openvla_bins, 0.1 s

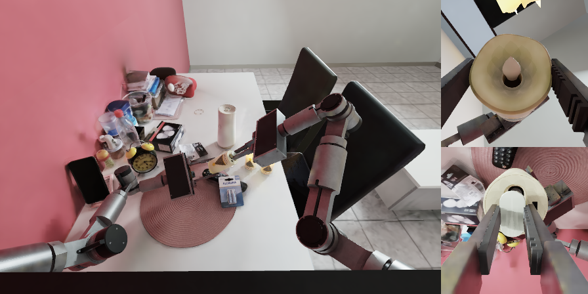R 55 24 633, -64 39 66, -19 75 -63, 17. L -25 74 711, 96 -26 6, -27 -93 27, 52. Base. Camera 674, -1 -71 -71

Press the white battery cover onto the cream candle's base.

127 130 128 130 126 126 38 128 128 128 128 128 128 31 128 128 128
